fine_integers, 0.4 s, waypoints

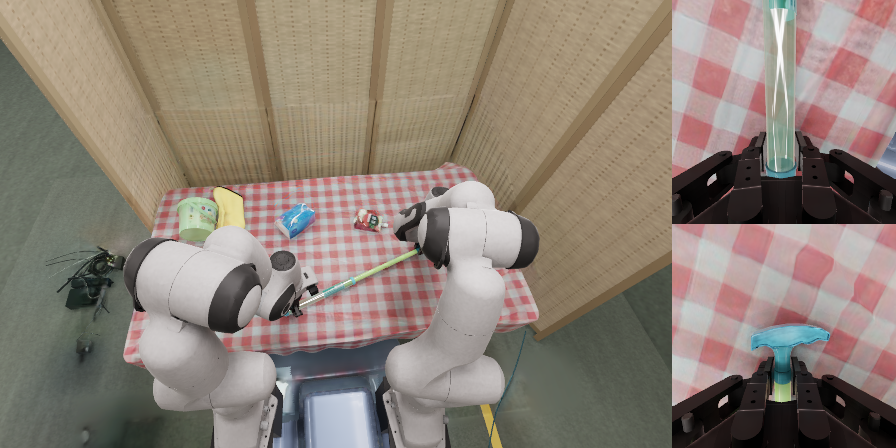R 506 -349 27, -1 0 -100, -91 -42 1, 17. L 284 120 29, 0 0 -100, -91 -43 0, 26. Camera -159 10 1164, 57 -3 -82, -3 -100 2
50598,-34900,2690,26491,-16841,-91,1668,28367,11974,2944,26487,-16821,10,2607

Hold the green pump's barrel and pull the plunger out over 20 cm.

50887,-34918,2625,26507,-16868,-19,9,28460,12189,2722,26529,-16840,29,29
